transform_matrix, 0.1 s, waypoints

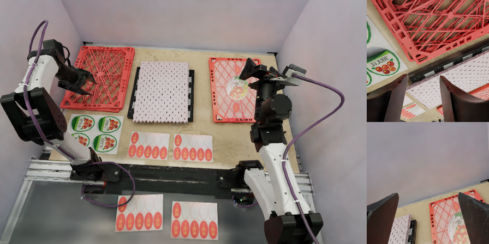R 307 -298 367, 96 -12 27, -2 -94 -34, 89. L 335 365 149, 31 -4 -95, 90 -30 31, 49. Camera -180 -47 867, 46 0 -89, 5 -100 2
right matrix: -0.295 -0.020 0.955 0.307 -0.318 -0.941 -0.117 -0.298 0.901 -0.338 0.271 0.367; gripper: 0.089
left matrix: 0.297 0.903 0.311 0.335 0.953 -0.299 -0.042 0.365 0.055 0.309 -0.950 0.149; gripper: 0.049

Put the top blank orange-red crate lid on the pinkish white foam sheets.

left matrix: -0.013 1.000 0.027 0.318 1.000 0.014 -0.014 0.385 -0.015 0.027 -1.000 0.108; gripper: 0.048
